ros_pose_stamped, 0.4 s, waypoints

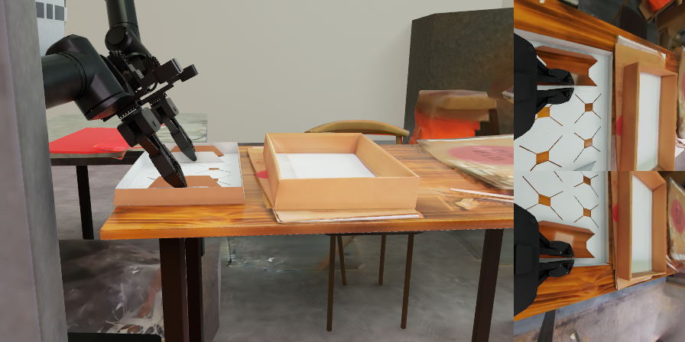R 294 52 35, 54 5 -84, 9 -100 0, 5. L 258 379 19, 51 5 -86, 10 -99 1, 5. Camera 480 -831 292, -4 97 -25, 100 5 0
right_pose: {position: {x: 0.2941, y: 0.0525, z: 0.0346}, orientation: {x: -0.959, y: -0.045, z: -0.280, w: 0.013}}
right_gripper: {position: 0.0049}
left_pose: {position: {x: 0.2583, y: 0.3794, z: 0.0195}, orientation: {x: -0.963, y: -0.051, z: -0.265, w: 0.011}}
left_gripper: {position: 0.0048}

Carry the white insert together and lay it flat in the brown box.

right_pose: {position: {x: 0.2951, y: 0.0527, z: 0.0413}, orientation: {x: -0.960, y: -0.049, z: -0.274, w: 0.013}}
right_gripper: {position: 0.0000}
left_pose: {position: {x: 0.2598, y: 0.3791, z: 0.0272}, orientation: {x: -0.964, y: -0.053, z: -0.261, w: 0.012}}
left_gripper: {position: 0.0000}
